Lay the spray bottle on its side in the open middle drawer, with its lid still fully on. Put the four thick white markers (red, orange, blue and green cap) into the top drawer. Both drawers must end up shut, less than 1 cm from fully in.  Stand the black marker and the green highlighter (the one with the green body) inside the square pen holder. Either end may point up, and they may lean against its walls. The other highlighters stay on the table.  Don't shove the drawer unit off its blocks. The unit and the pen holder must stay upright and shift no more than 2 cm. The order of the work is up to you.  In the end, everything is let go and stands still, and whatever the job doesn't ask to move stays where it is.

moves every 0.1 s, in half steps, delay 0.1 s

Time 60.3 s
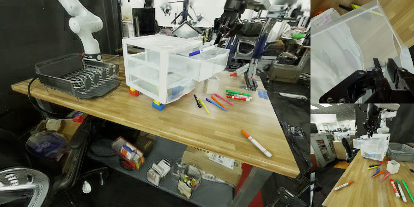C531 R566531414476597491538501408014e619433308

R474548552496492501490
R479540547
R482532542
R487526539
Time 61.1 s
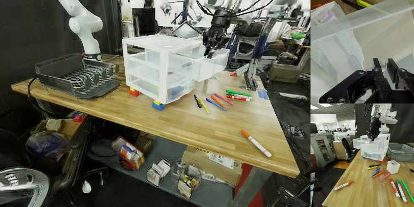C531 R561542418478597488543499410014e613441317

R500516529
R500514529
R498512529
R498508531505502503490
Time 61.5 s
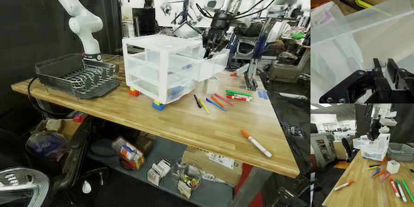C531 R562544418478597487543497410014e613442318

R498506531505502503490
R498502531505504503514
R500502531505504503514
R498500531504504501514
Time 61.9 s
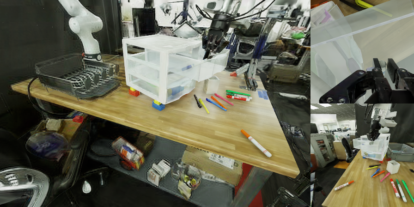C531 R561545418477596487543498410020e613442319

R500500531504504501507
R499500527
R500502518
R498502511
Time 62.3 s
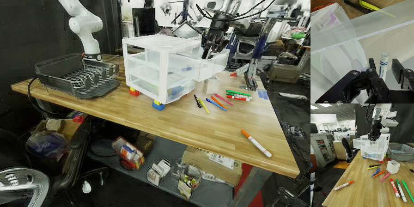C531 R562545421476597489542500409027e613443320

R498502502
hold
hold
hold
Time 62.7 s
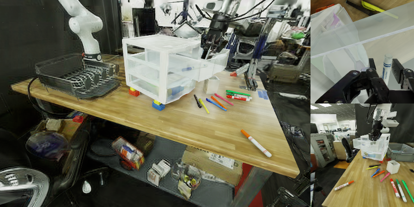C531 R561545422476597489543500410027e613444320

hold
hold
hold
hold
hold
